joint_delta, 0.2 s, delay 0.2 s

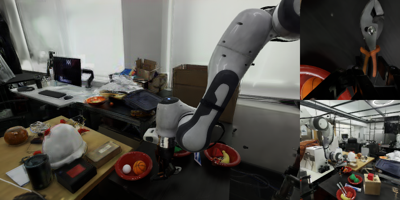R joints 13 60 7 -100 -19 160 -39, 576 230 55, 2 0 -100, -95 30 -2, 33. Camera 247 611 586, 69 -63 -35, -67 -74 0

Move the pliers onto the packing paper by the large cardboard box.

R399335524334494496407467
